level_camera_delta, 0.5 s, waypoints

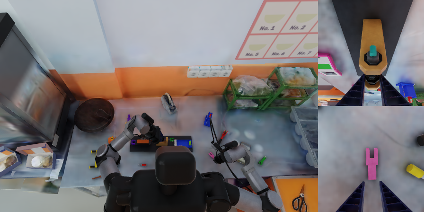R 419 1275 359, -15 96 23, 82 -1 57, 27. L 37 1216 477, 46 89 -1, 1 0 100, 26. Camera 1320, 1 85 53, 100 -1 0

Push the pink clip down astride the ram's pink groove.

R499515503500501501499 L500500500500500500474
